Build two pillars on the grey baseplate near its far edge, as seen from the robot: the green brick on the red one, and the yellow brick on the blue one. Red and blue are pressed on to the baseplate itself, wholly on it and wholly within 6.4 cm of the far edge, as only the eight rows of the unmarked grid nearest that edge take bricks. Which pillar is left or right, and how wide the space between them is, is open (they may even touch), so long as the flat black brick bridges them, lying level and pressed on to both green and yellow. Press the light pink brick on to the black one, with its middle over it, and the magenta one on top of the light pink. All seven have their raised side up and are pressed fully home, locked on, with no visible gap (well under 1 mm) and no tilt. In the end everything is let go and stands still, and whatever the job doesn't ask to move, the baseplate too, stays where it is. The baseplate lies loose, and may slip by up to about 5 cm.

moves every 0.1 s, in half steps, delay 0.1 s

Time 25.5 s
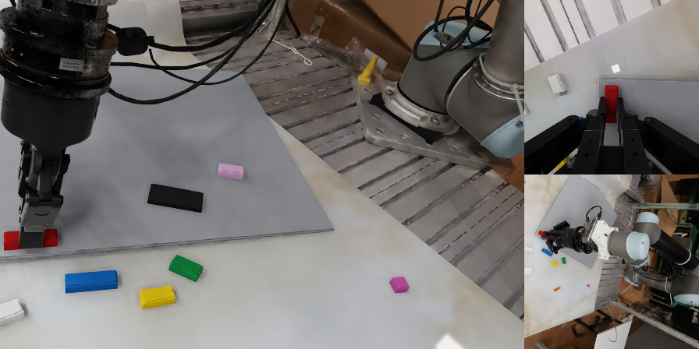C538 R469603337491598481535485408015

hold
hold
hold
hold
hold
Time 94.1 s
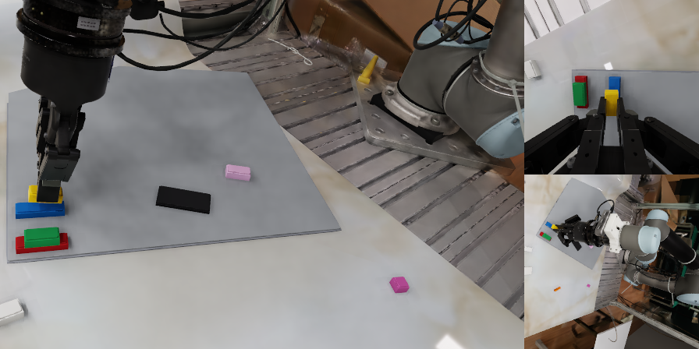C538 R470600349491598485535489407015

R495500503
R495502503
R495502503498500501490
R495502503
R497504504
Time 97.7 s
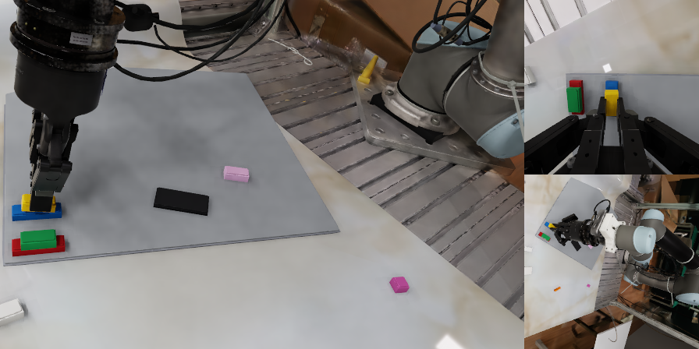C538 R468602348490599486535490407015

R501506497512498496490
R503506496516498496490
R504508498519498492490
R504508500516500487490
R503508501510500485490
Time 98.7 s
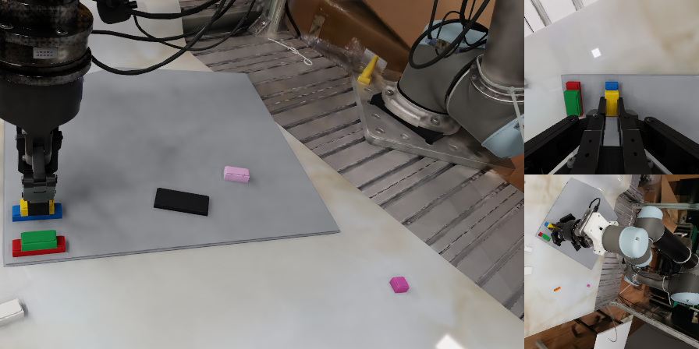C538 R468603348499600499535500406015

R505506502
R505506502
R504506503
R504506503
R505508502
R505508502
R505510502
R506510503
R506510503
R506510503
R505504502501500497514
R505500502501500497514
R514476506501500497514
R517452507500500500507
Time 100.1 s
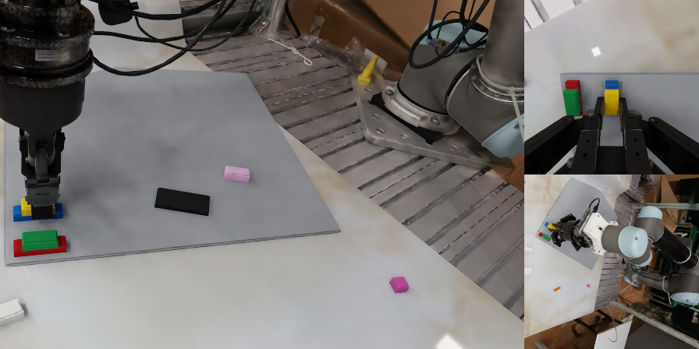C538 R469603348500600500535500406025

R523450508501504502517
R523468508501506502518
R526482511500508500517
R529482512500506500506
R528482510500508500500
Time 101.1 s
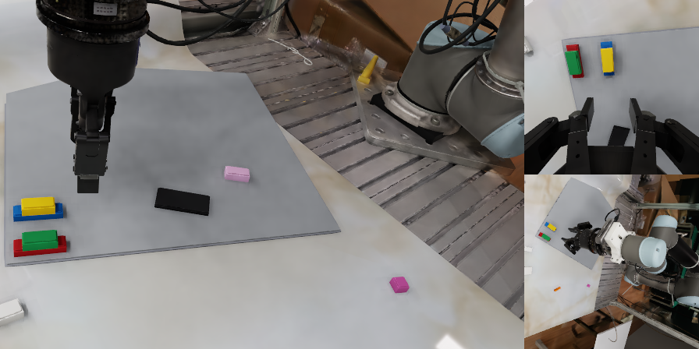C538 R480593353500600500527500404046

R531492511500506500500
R530492509500506500500
R530492509500506500500
R531494511500508500500
R523494508501506502500
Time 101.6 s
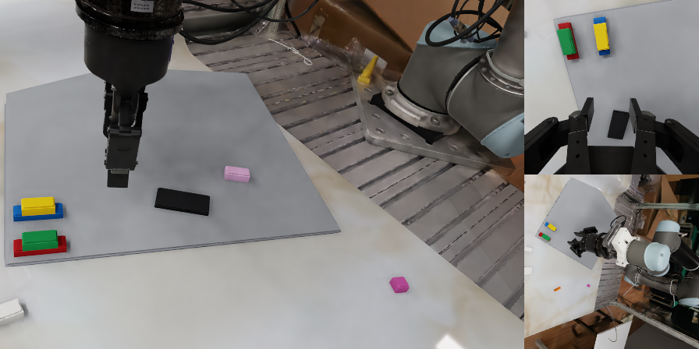C538 R487592355500600500521500402046

R524496508501506502500
R525498509500506500500
R532500513500506500500
R528500510500506500500
R526500511500506500500
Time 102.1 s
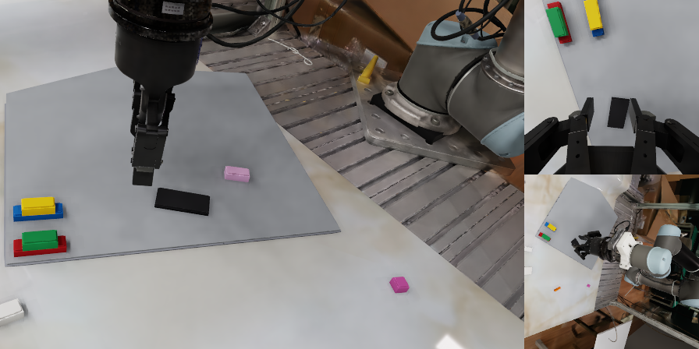C538 R493592358500600500517500401046

R523500508500506500500
R523498508498506501500
R520498508
R519498506500504500500
R514502506500504500500
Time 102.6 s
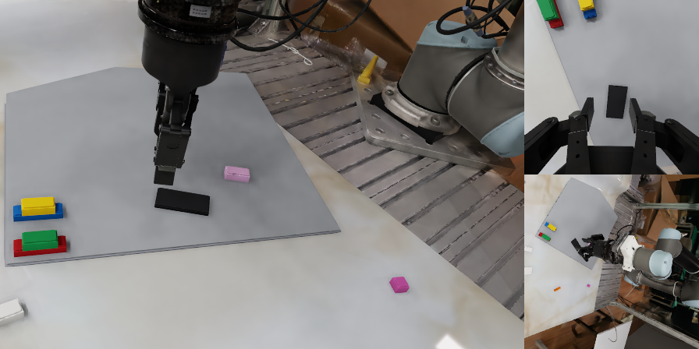C538 R498592360500600500512500401046

R514504504500506500500
R512506505
R509504504501504502500
R508504503
R508502503501504502500
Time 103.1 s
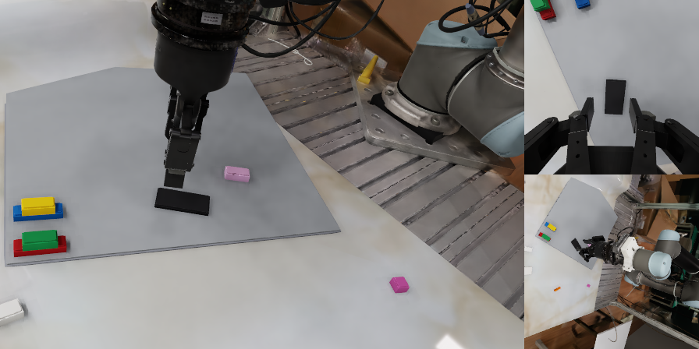C538 R501593361500600500509500400046

R508502503
R506502503500504500500
R505502502
R505502502
R505500502
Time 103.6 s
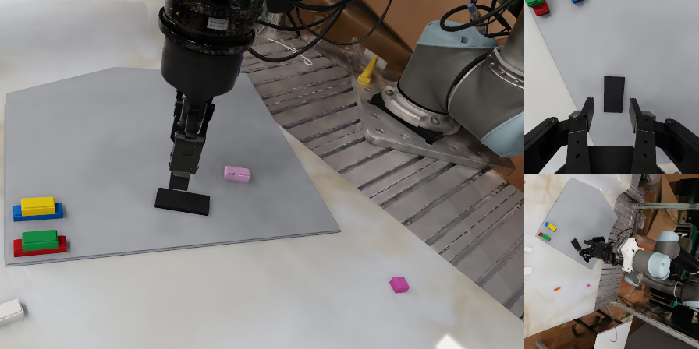C538 R502594362500600500507500400046

R505500502500502500500
R504500500
R504502500
R504500500500502500500
R505500502
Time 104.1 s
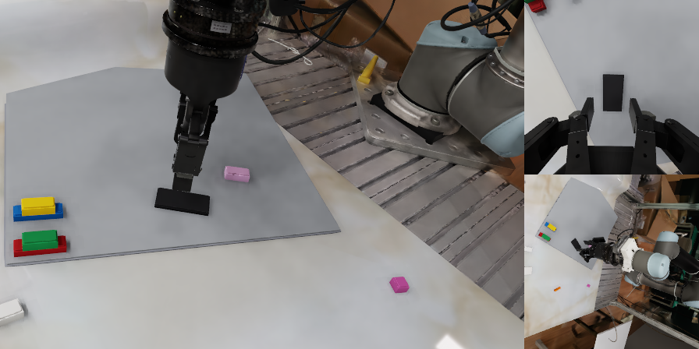C538 R503595362500600500506500400046

R505500502
R505502502500502500500
R504502500
R504500500
hold
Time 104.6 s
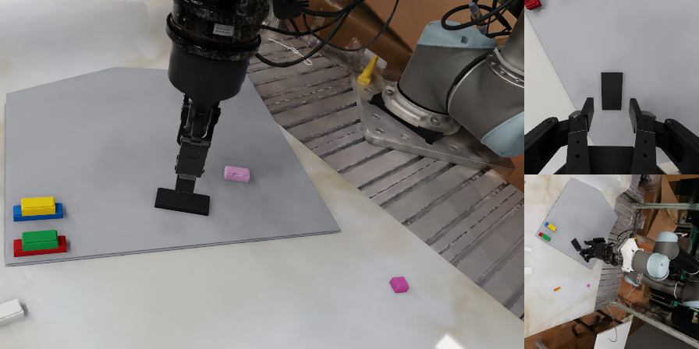C538 R504596363500600500504500400046

hold
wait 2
R503508501
R503516501
R501520502
R500520500
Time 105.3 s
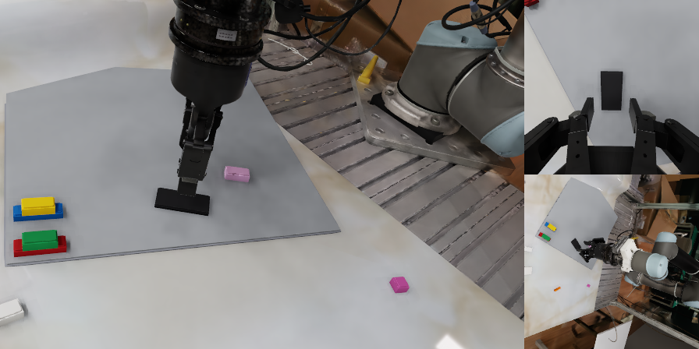C538 R505597363500600500504500400046

R501520502
R501516502
R500514500
R500514500
R500514500
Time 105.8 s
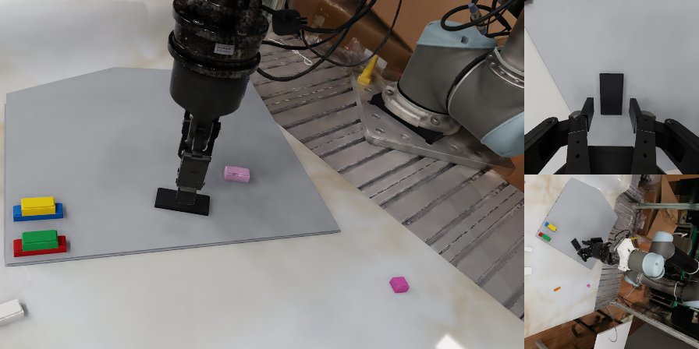C538 R505600363500600500504500400046

R500512500
R500512500
R500510500
R500510500
R500508500
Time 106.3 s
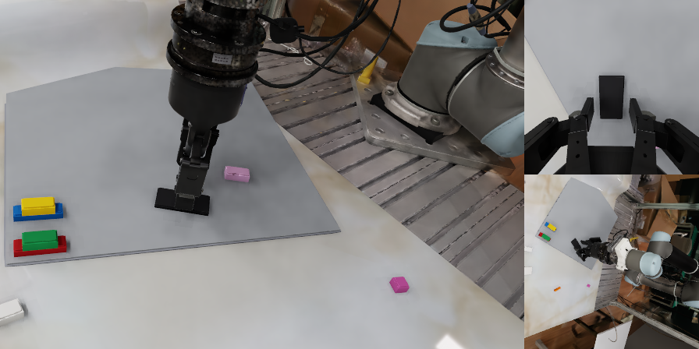C538 R505603363500600500504500400046

R500510500
R500508500
R500508500
R501508502
R501508502
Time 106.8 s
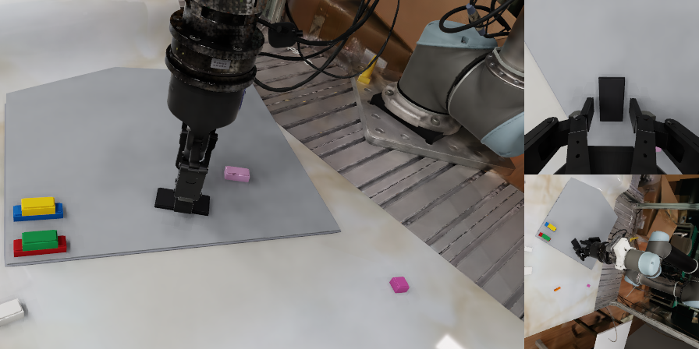C538 R505604363500600500504500400046

R500508500
R498508501
R500508500
R500508500
R500506500
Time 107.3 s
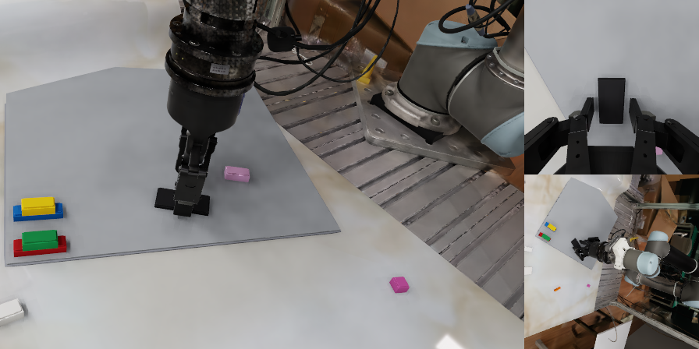C538 R505605363500600500504500400046

R500506500
R500504500500502500492
R500504500500502500492
R501504502500502500492
hold
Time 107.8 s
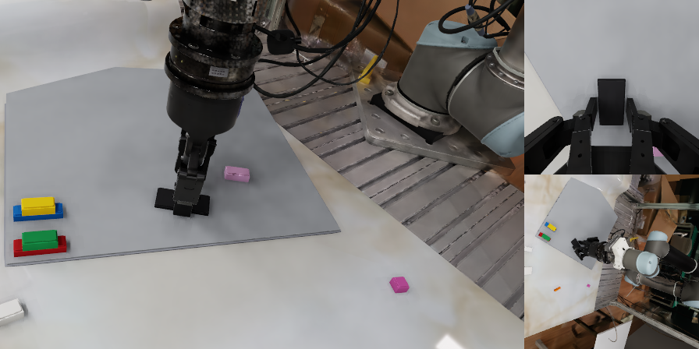C538 R505606363500600500503500400038

hold
hold
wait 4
R500500500500500500462
R500500500500500500462
R500500500500500500463
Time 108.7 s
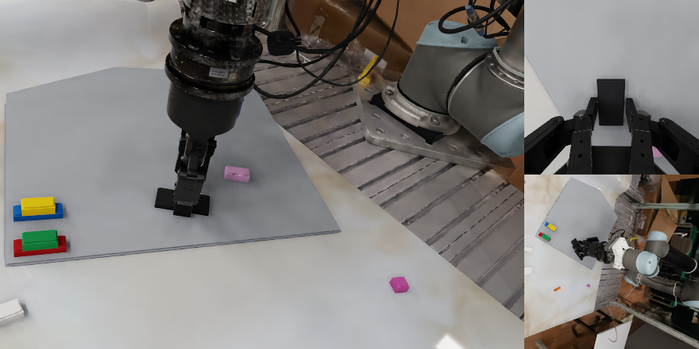C538 R505606363500600500503500400034

R500500500500500500470
R500500500500500500470
R500500500500500500470
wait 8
R495480498
R490462494
R481452490497514499490
R476458485495530498490
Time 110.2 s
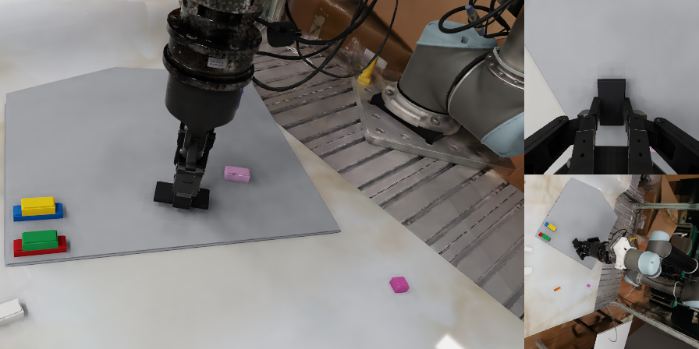C538 R504603362500600500502500400030

R467464481493542499490
R463468477493542499490
R464478478493536499490
R470484482495528498490
R474488484496524500490
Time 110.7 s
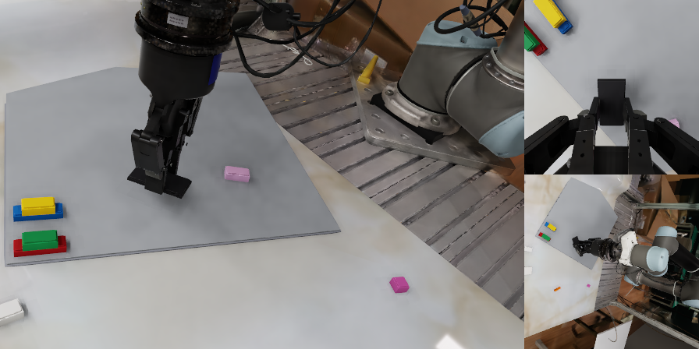C538 R497596358501600495473495404030

R476488485496520500490
R476490485496520500490
R474490484496520500490
R470492482496524500490
R474492484497520499490
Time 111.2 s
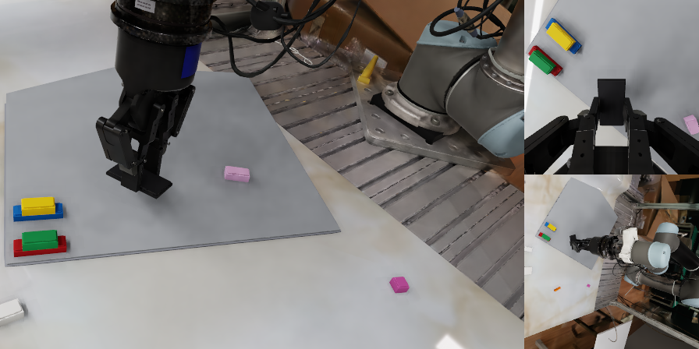C538 R492594355500600491457492410030

R474494484497520499490
R474494484497520499490
R471496484496524500490
R474496484496520500490
R474498484496520500490
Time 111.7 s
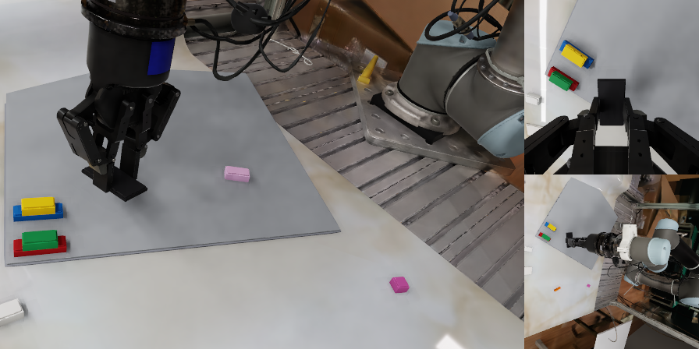C538 R486593352499599489442490419030

R473498483496520500490
R470498482496522500490
R475498486496520500490
R477500487497518499490
R477502487497518499490
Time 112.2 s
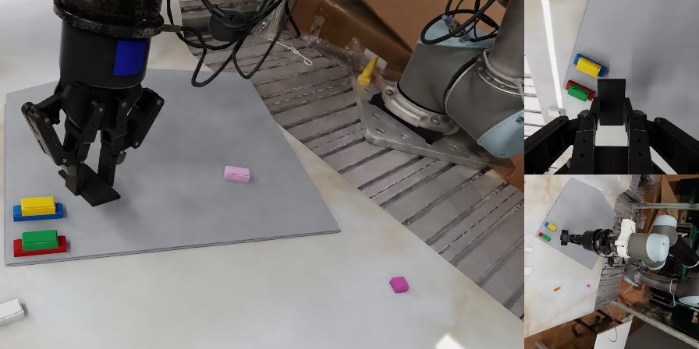C538 R480593348497599486430488430030

R476502485497518499490
R480502488496516500490
R483500489496514500490
R489500492498510501490
R492502493500510500490
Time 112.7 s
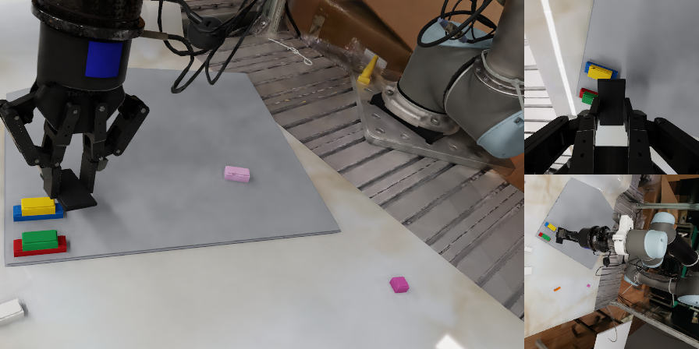C538 R476594346496599484421487440030

R488502495498510501490
R487504493497512499490
R489504492497512499490
R492504493497510499490
R490500494498510501490
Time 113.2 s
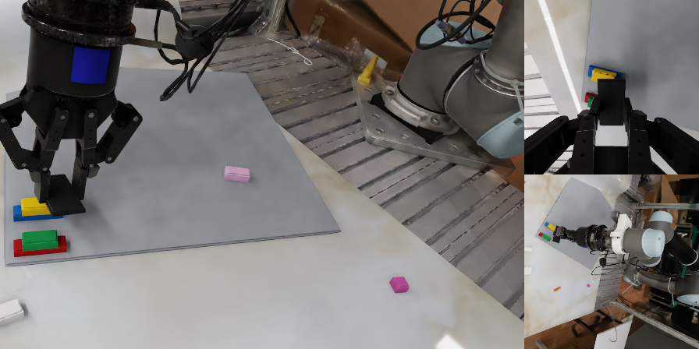C538 R474595345495599483416487447030

R490502494498508501490
R494504497500508500490
R495500496
R496500497498506501490
R495502496498506501490
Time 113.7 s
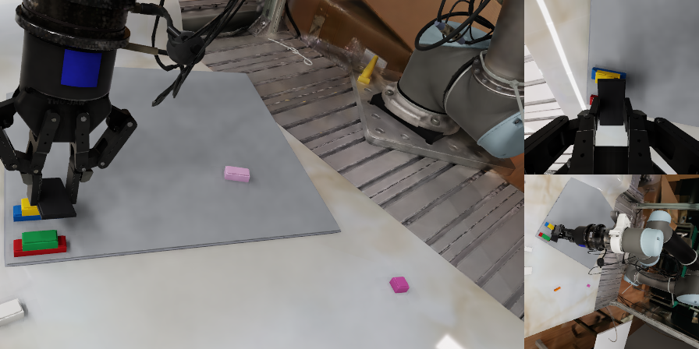C538 R473596344494598483413486452030

R496504497498508501490
R498502496498506501490
R499504498499506498490
R498502496499506498490
R496502497499508498490
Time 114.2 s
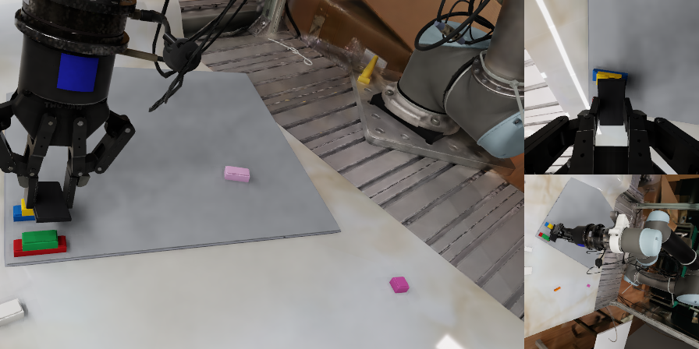C538 R472597343493598482411486457030

R496502497498508501490
R496504497498506501490
R499506498498506501490
R496502497498506501490
R499504498500508500490
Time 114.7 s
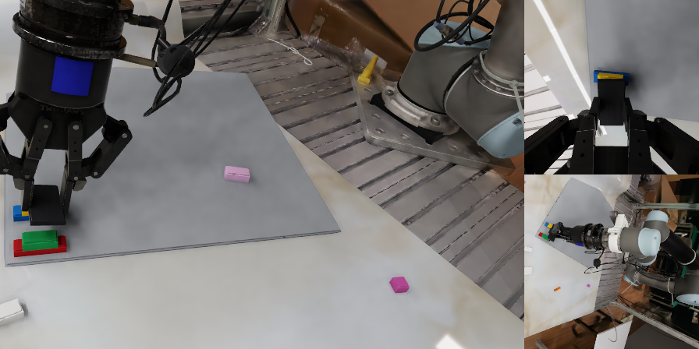C538 R471598343492598481408486462030

hold
hold
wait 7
R497504499
R496508497
R498510496
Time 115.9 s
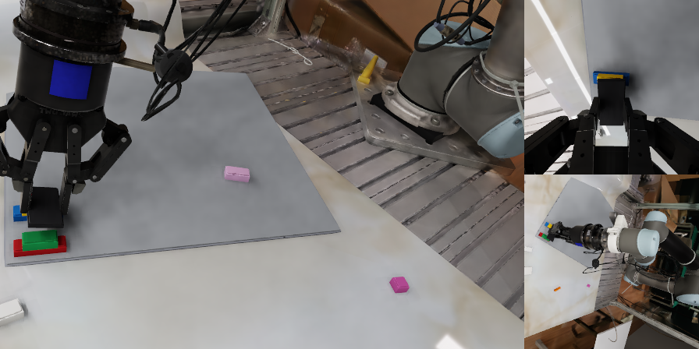C538 R471599343492598482407486465030

R499510498
R499506498
R502506499
R501504497
R500502496
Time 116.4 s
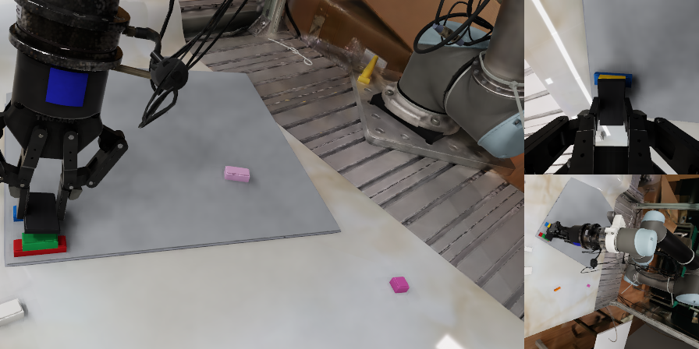C538 R470600342491598482408485465030

R500502496
R503502496
R504502498
R503502496501500497490
hold
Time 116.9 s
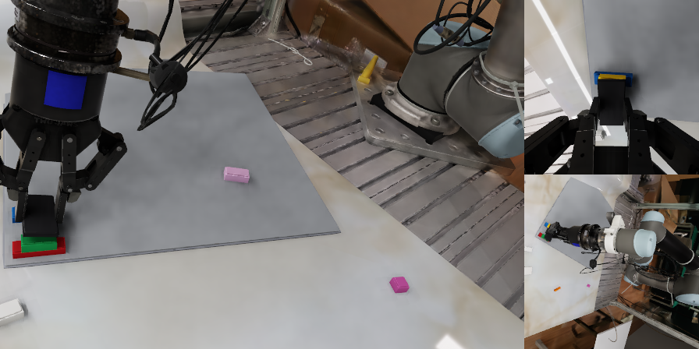C538 R470600341492598482407485465030

R499502498
R499502498
R499504498
R502504499504500498490
R502506499507498501490
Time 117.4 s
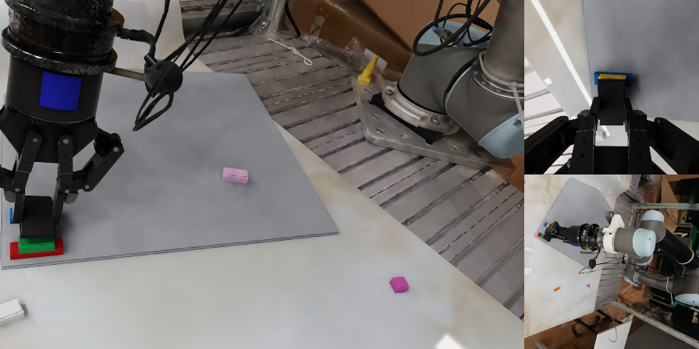C538 R470600341492598482407486465031

R504506498510500502490
R502506499509500504490
R502506499510502502490
R500506500513502502490
R501506502514504497490
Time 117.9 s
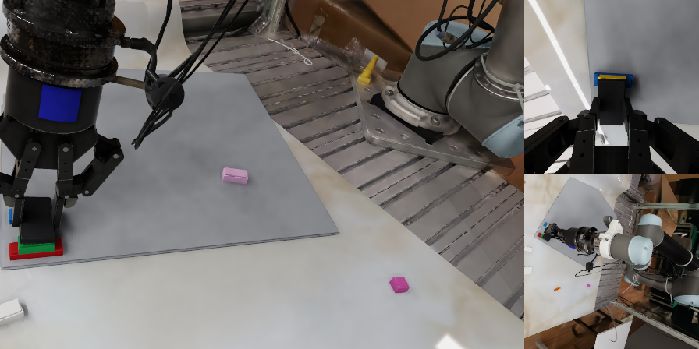C538 R470601340490599489408487464031

R501506502512504493490
R503506501511502487490
R504506503510500485490
R505508502507500487490
R506508503503500489490
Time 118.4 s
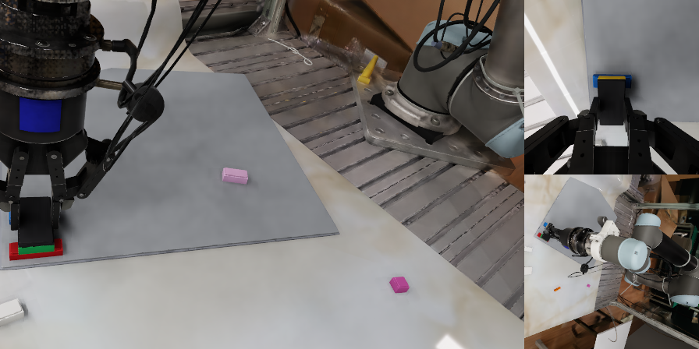C538 R470602340497600499407496465031

R506508503502500495490
R505508502
R504506503
R504506503
R504506503
R504506503
R504506503
R504506503
R506508503
R506508503
R506510503
R506510503
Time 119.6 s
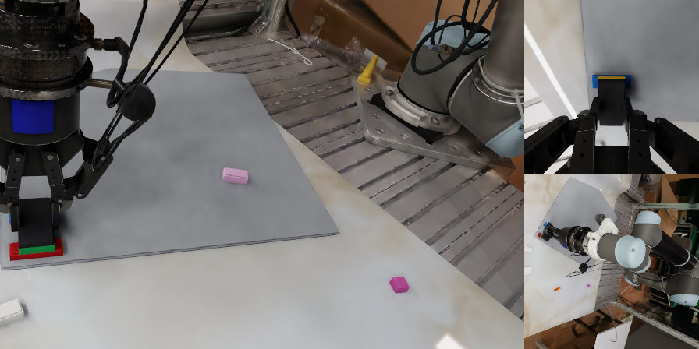C538 R470602340499600500407499465031

R506510503
R506510503
R506504503501500497514
R504500503501500497514
R515478510501500497514
R522458516502500499510
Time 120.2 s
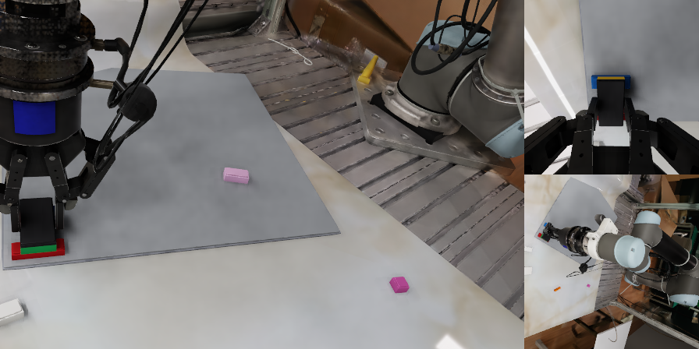C538 R470602341500600500407500464039

R527456522500492500486
R527474522500484500486
R526484520499478498486
R524484519500480500500
R516488514500486500500
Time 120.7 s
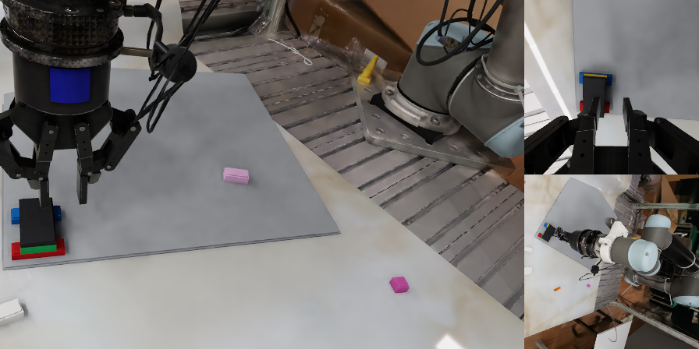C538 R476595345500600500411500455030

R519490515500486500500
R520490517500484500500
R527490522500482500500
R526490520500482500500
R526490520500484500500
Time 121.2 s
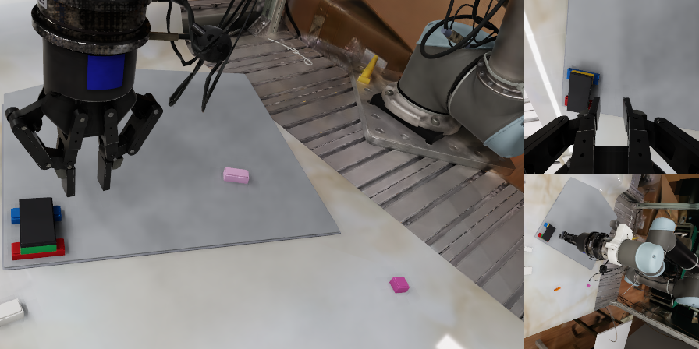C538 R480593348500600500417500444030

R525492521500482500500
R526494523500482500500
R526494523500482500500
R527492522500484500500
R526492520500484500500
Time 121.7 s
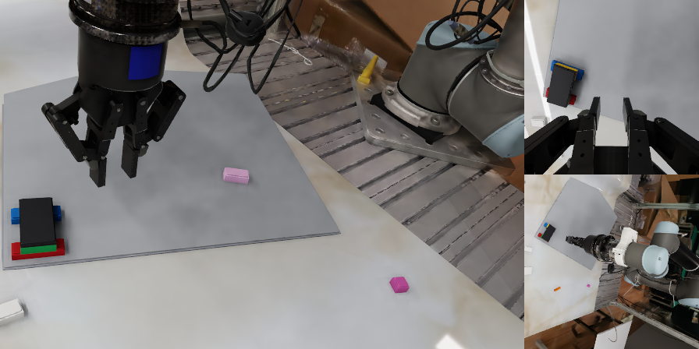C538 R486592353500600501426500433030

R526494520500482500500
R527496522500482500500
R527496522500482500500
R526496523498482501500
R525496521498482501500
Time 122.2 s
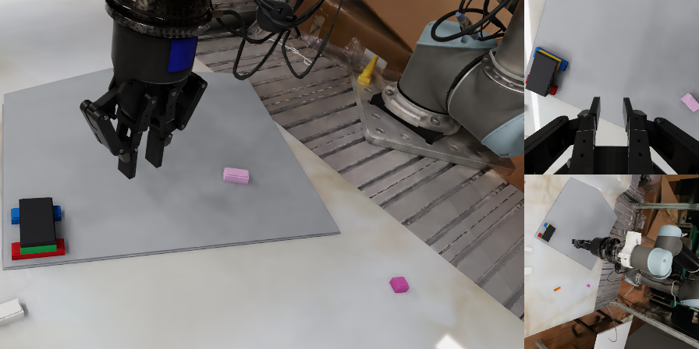C538 R492591357500600501436501423030

R526496520500482500500
R526498520500482500500
R527498522499482498500
R527498522499482498500
R528498519500482500500
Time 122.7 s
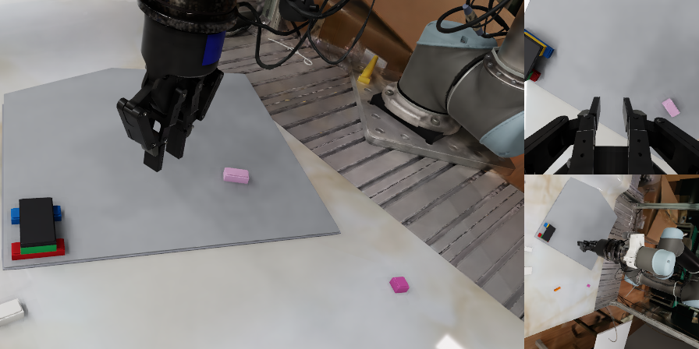C538 R498590362500600500448500414030

R529500521500482500500
R527500522500482500500
R527500522500482500500
R529500521500482500500
R527500522500484500500
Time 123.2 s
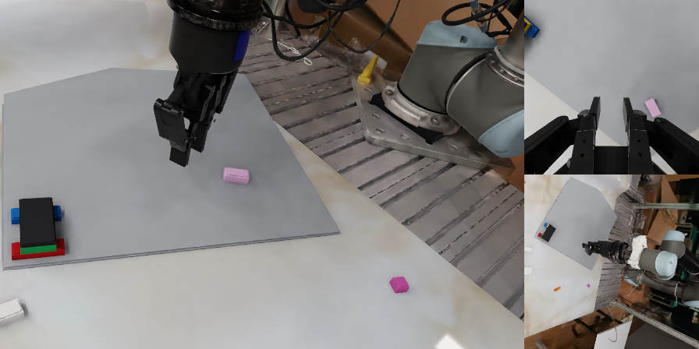C538 R504590366500600500461500408030

R526500523500484500500
R527502522500482500500
R527502522500482500500
R526502520500482500500
R524502519500484500500
